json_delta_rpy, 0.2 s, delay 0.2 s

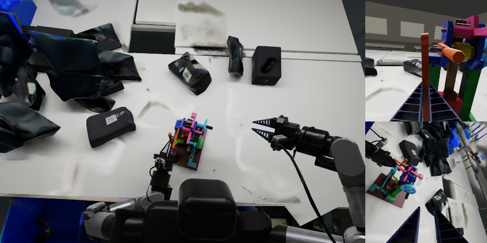R 368 -222 514, 38 80 -46, 76 1 65, 25. L 390 99 203, 96 -21 19, -23 -97 10, 11. Camera 55 48 1298, 38 0 -93, 4 -100 2

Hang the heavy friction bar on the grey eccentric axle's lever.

{"left": {"position": {"x": -0.7, "y": -0.3, "z": -4.8}, "grip": 0.00}}
